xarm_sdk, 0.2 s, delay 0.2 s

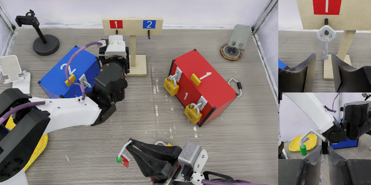R 122 -1 258, 59 76 27, 80 -59 -10, 10. L 463 61 175, 100 3 0, 3 -100 0, 31. Camera 5 0 720, 48 -2 -88, -1 -100 2
right.set_servo_cartesian([121.9, -0.7, 258.1, -20.0, -73.4, -107.2])
right.set_gripper_position(100)
left.set_servo_cartesian([462.9, 61.1, 175.3, 17.9, -89.9, 163.9])
left.set_gripper_position(302)

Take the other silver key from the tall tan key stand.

right.set_servo_cartesian([121.9, -0.7, 258.3, -20.1, -73.4, -107.2])
right.set_gripper_position(0)
left.set_servo_cartesian([478.6, 57.4, 180.8, 53.4, -89.6, 127.4])
left.set_gripper_position(295)
